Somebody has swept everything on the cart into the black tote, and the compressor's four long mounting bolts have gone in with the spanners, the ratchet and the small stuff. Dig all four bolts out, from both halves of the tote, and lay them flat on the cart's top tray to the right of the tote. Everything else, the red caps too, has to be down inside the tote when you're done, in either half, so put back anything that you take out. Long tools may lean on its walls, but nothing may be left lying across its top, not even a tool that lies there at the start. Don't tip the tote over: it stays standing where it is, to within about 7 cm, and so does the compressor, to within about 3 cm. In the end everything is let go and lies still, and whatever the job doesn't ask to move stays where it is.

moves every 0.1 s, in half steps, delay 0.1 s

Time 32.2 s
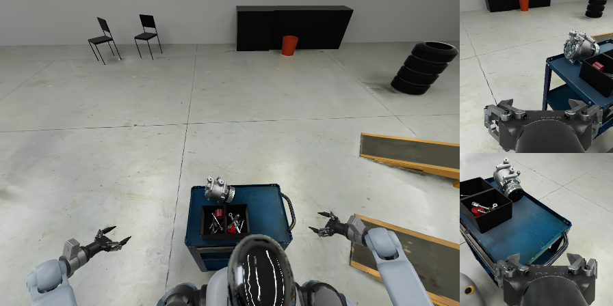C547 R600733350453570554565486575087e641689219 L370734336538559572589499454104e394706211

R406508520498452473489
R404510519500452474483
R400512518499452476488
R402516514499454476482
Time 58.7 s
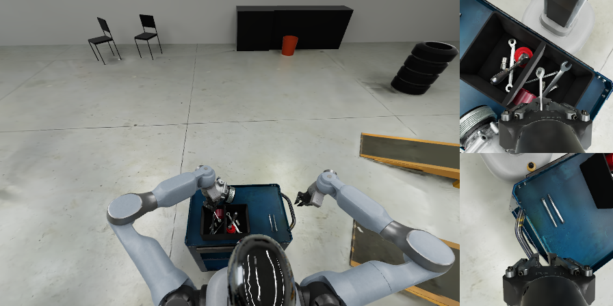C547 R592751377480597514414476544017e648660287 L476756369508599489418500443006e405656321

hold
hold
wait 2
L513500499499502497495
L527500498500506496495
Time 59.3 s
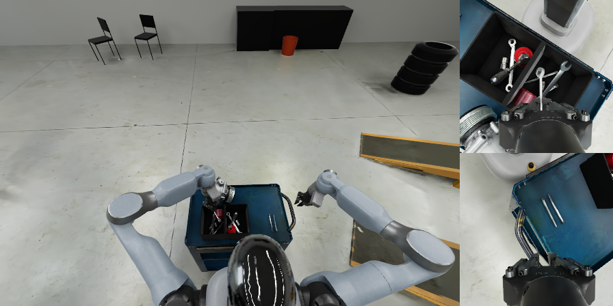C547 R592751377480597514414476544017e648660287 L476756369508599489418500443006e406654322

L556498495498518488495
L577498492497528481495e532490523
L590498491498538473495e533496526
L589498493499544471495
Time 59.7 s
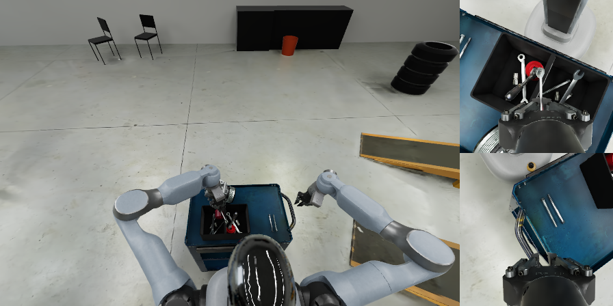C547 R592751377480597514414476544017e648660287 L489755368517597485410509457006e410655325

L589504493501542470495
L587508494503538471495
L572520492501530477495
L565528494501526481495
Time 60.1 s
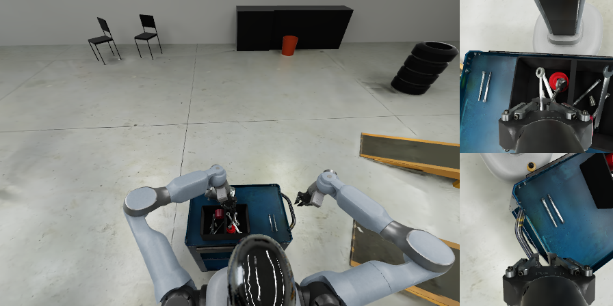C547 R592751377480597514414476544017e648660287 L507756366531593479405528485006e415660331

L553544496501516487495e518560525
L547554495500506494495e516562524
L535570495
L526576495
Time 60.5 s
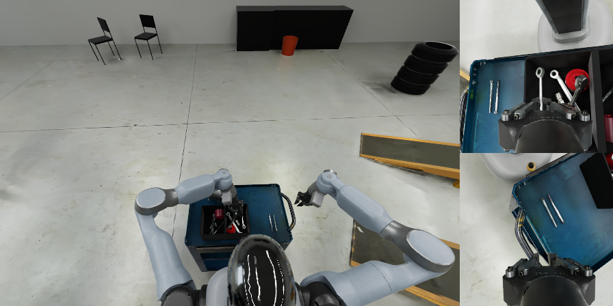C547 R592751377480597514414476544017e648660287 L518766365535590476407535496006e419670336

L511574500
L503570499
L499550502
L498536499e500530500
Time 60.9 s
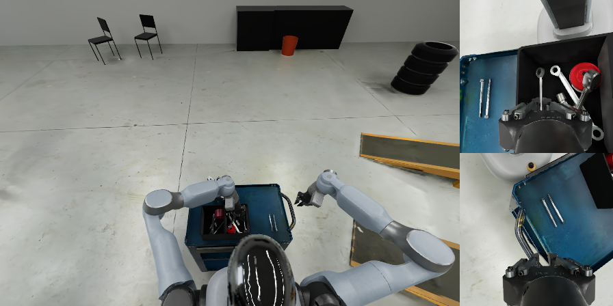C547 R592751377480597514414476544017e648660287 L520779365536590476407536496006e422678338

L499524502e498524499
L498522499
L499510504500500500514
L499502502500500500512
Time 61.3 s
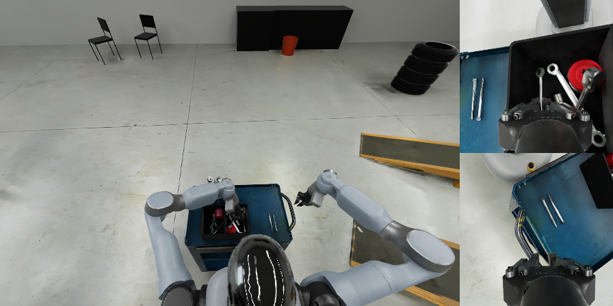C547 R592751377480597514414476544017e648660287 L520784365536590476407536496007e422682338

L499500502500500500509
L500500500
hold
hold
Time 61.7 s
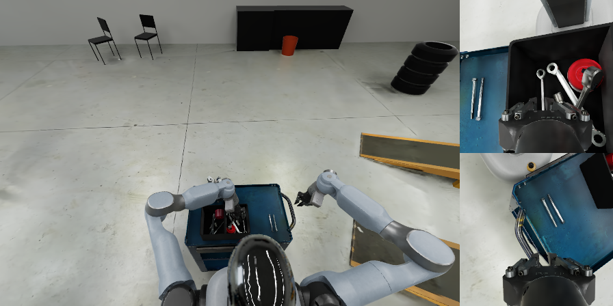C547 R592751377480597514414476544017e648660287 L520784365536590476407536496016e422682338

L500486500
L500474500
L497446501
L494426500
L484420502505500504500
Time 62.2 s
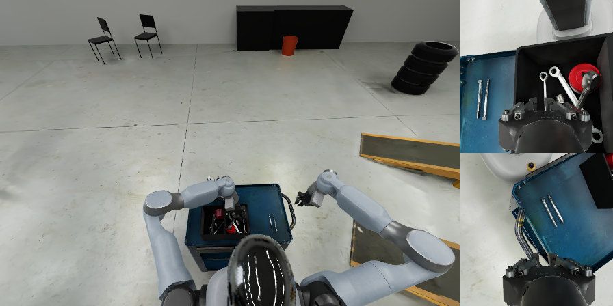C547 R592751377480597514414476544017e648660287 L520777364536590475407536495016e421678338

L475426498509500510500
L465438495510500513500
L458448492510500513500e470470477
L442464489509498515506e466478473
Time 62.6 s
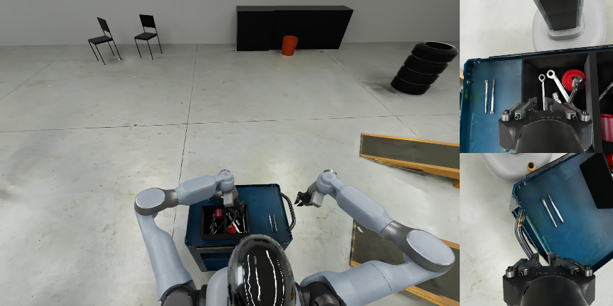C547 R592751377480597514414476544017e648660287 L514763365529594481404529497016e418668334

L436470487509498515506
L424482486511500520506
L411494486514500523500
L398502480514498523500
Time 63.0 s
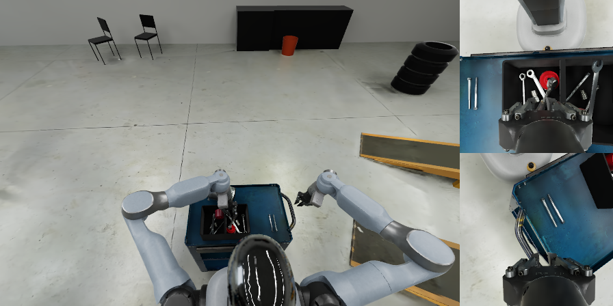C547 R592751377480597514414476544017e648660287 L500758363518598489402517497022e410663328

L390504477514498523500
L403506478511500520500e461468452
L422504479509500515500e470468458
L446502489505500509500
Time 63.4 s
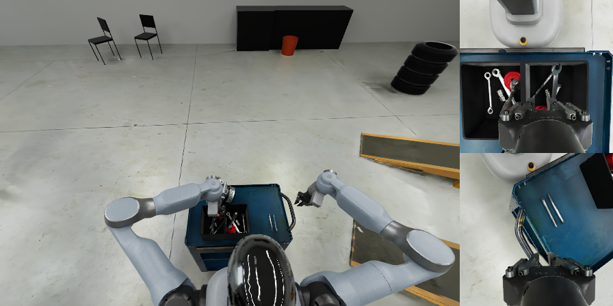C547 R592751377480597514414476544017e648660287 L480759360503600499400503497023e402659320

L465502490
L483502495
L493502497e501488496
Le504486500
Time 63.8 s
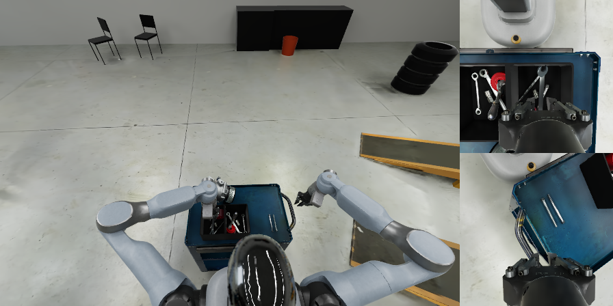C547 R592751377480597514414476544017e648660287 L474759359501600500400501497023e399657316

hold
hold
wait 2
L497514501
L496528505502502501500
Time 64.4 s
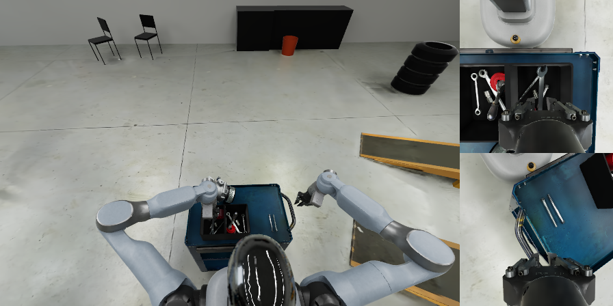C547 R592751377480597514414476544017e648660287 L474759359501600500400501497023e399656316

L493554508499504502500
L494572509499504502500e513524522
L494564504
L497546501
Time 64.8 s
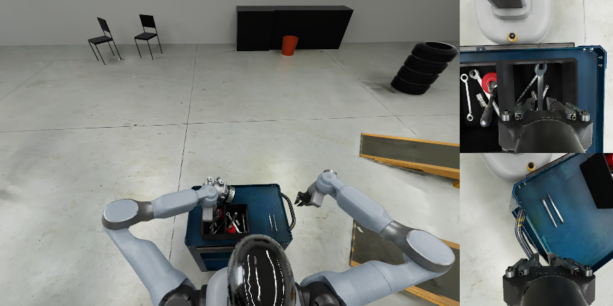C547 R592751377480597514414476544017e648660287 L473770360500600500400500500023e401660319

L499530504
L497526501
L499520504
L499520502
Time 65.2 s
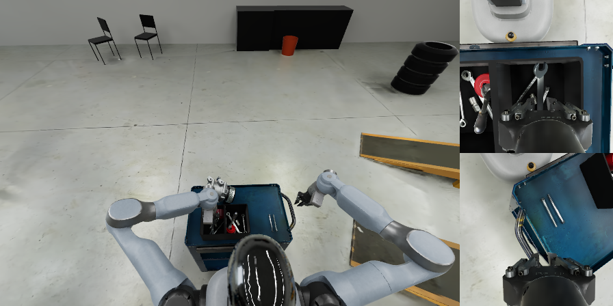C547 R592751377480597514414476544017e648660287 L473776360500600500400500500023e401662320

L499512504500500500477
L499504502500500500477
L499500504500500500486
L499500504500500500488
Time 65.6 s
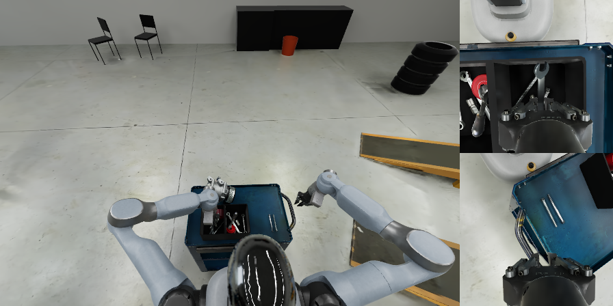C547 R592751377480597514414476544017e648660287 L473778360500600500400500500014e402663321

L499500504500500500488
L499500504502498501487
hold
L495490502
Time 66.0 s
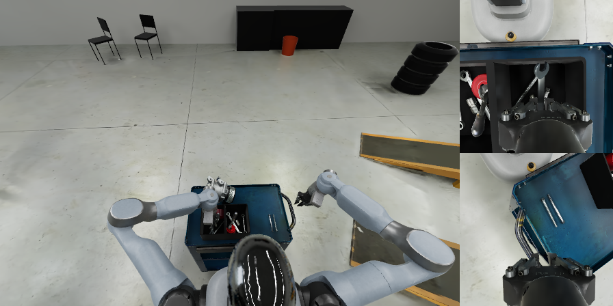C547 R592751377480597514414476544017e648660287 L473778360500600500400500500014e402663321

L491482501
L489464496
L489452489
L491426479
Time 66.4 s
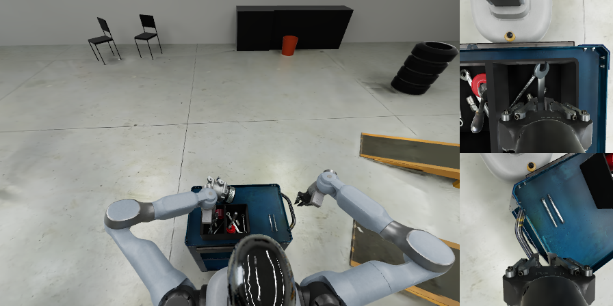C547 R592751377480597514414476544017e648660287 L471774360499600500400499499014e400661318

L493410469
L497410475
L496424477
L496448483
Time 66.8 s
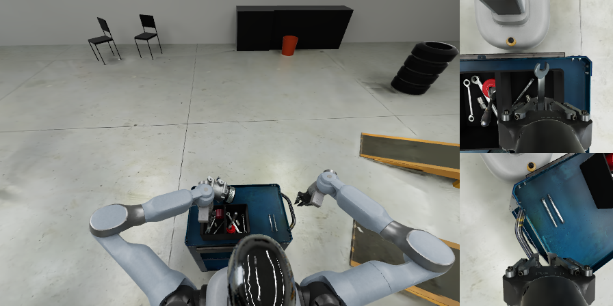C547 R592751377480597514414476544017e648660287 L469757355499600500400499499014e396654311

L497466490e500466478
L499484493e504472489
L499494497
L501500496
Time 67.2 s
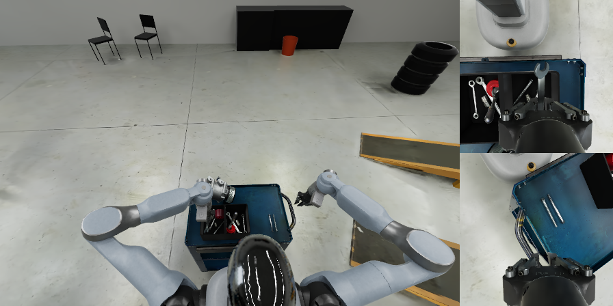C547 R592751377480597514414476544017e648660287 L468751353500600501400500499014e396649307

L501500496
hold
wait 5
L516500502500502500490
L532500506501504498490
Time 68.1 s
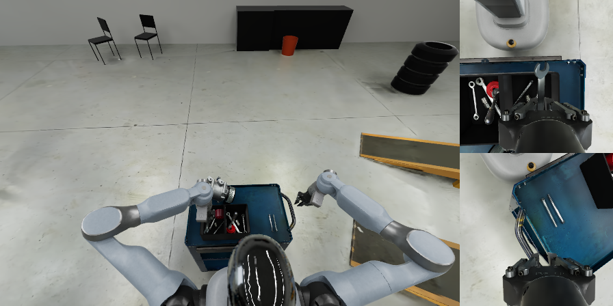C547 R592751377480597514414476544017e648660287 L469752353500600501400500500014e397649308

L569498515503512499490
L595496521504516500490e572470561
L611494523507522499490e585472567
L609496524507522499490
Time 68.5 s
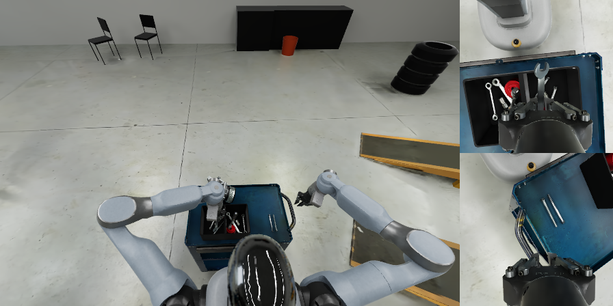C547 R592751377480597514414476544017e648660287 L484751355500600502400500510014e407646317

L601506523507520499490
L591514521505518498490
L573526517504514500490
L563536515504512500490
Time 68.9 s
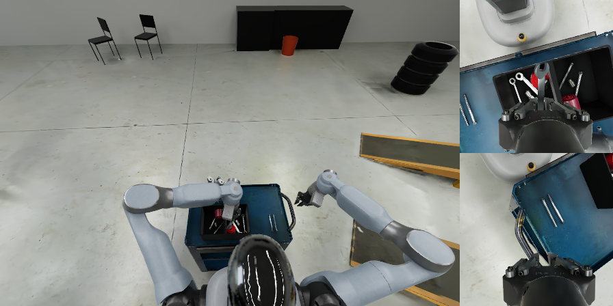C547 R592751377480597514414476544017e648660287 L503753359502600506403500524014e422645329

L549554511503508499490
L541564510
L526578506
L516584504e518564531
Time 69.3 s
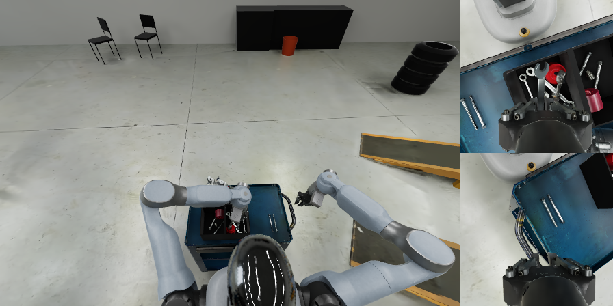C547 R592751377480597514414476544017e648660287 L513764361503600508404500529014e431650336

L504566500e507554520
L503542499
L501518503
L500508500
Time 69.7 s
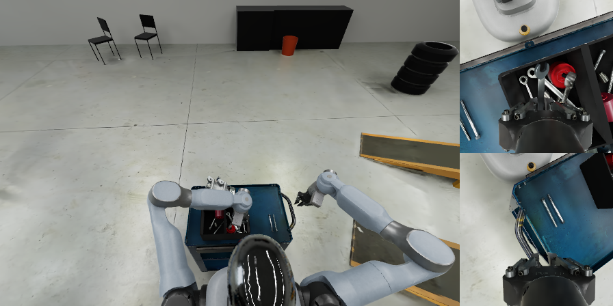C547 R592751377480597514414476544017e648660287 L514775361503600508404500529014e433659340

hold
hold
L502506501500502500490
L503510503
L501510503
